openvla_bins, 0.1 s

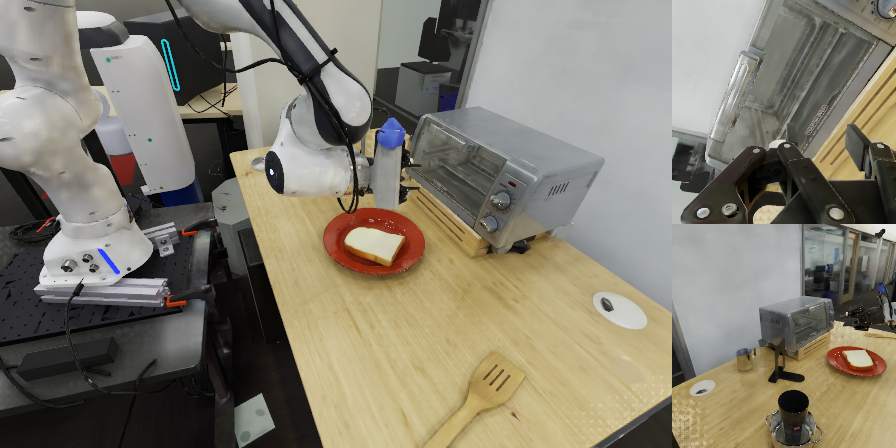R 177 -106 711, 82 -7 57, -3 99 16, 45. Camera 550, 0 -78 -62

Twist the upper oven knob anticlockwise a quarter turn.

141 138 115 144 136 136 130
